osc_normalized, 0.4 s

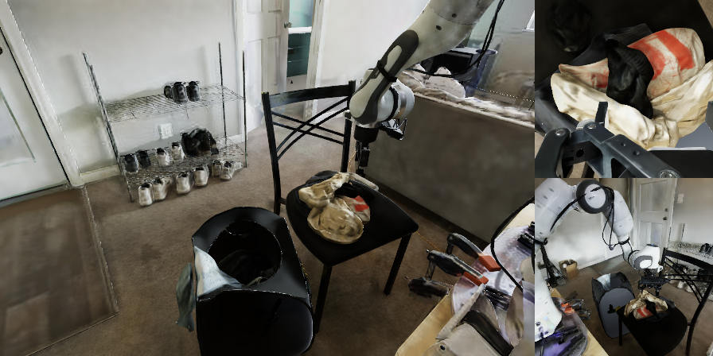R 580 -162 -69, 0 -1 -100, -68 73 0, 88. Camera 73 643 470, 66 -51 -55, -60 -80 1

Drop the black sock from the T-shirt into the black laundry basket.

[0.026, -0.014, -0.036, 0.000, 0.000, 0.000, -1.00]
